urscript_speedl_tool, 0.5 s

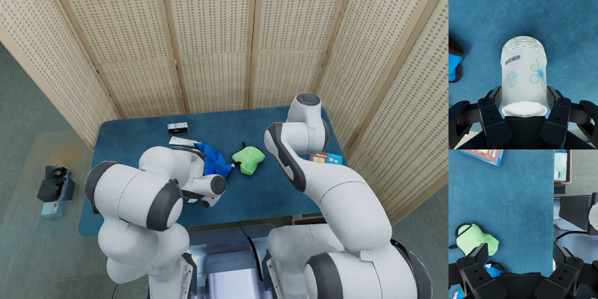R 230 868 542, -1 100 1, 4 1 -100, 85. L -191 1104 521, -46 82 34, -60 0 -80, 59. Camera 1187, -2 83 56, 100 2 0

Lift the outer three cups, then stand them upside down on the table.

speedl(in_tool([0.000, 0.000, 0.000, 0.00, 0.00, 0.00]), a=5) # right
rq_move(0) # right
speedl(in_tool([0.005, 0.000, 0.008, 0.00, 0.00, 0.00]), a=5) # left
rq_move(78) # left
